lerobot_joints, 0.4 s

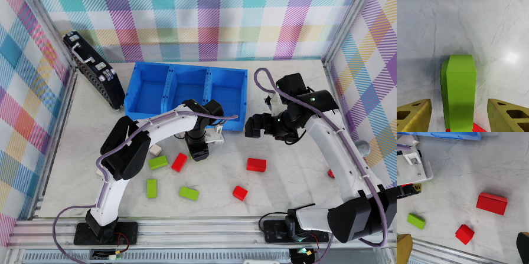R joints 14 75 77 -75 -15 16, 242 -197 215, 20 32 -93, 5 -95 -32, 92. L joints -46 124 96 -62 0 25, 283 11 34, -1 1 -100, -95 -32 1, 49. Camera -165 -12 950, 50 1 -87, -1 -100 -2
{"right_j1.pos": 14.4, "right_j2.pos": 74.7, "right_j3.pos": 76.7, "right_j4.pos": -75.3, "right_j5.pos": -15.2, "right_j6.pos": 15.7, "right_grip.pos": 96, "left_j1.pos": -46.1, "left_j2.pos": 123.6, "left_j3.pos": 95.6, "left_j4.pos": -62.4, "left_j5.pos": 0.0, "left_j6.pos": 25.2, "left_grip.pos": 52}

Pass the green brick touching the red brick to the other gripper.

{"right_j1.pos": 14.4, "right_j2.pos": 74.7, "right_j3.pos": 76.7, "right_j4.pos": -75.3, "right_j5.pos": -15.2, "right_j6.pos": 15.7, "right_grip.pos": 96, "left_j1.pos": -46.1, "left_j2.pos": 124.7, "left_j3.pos": 94.7, "left_j4.pos": -59.8, "left_j5.pos": 0.0, "left_j6.pos": 25.3, "left_grip.pos": 51}
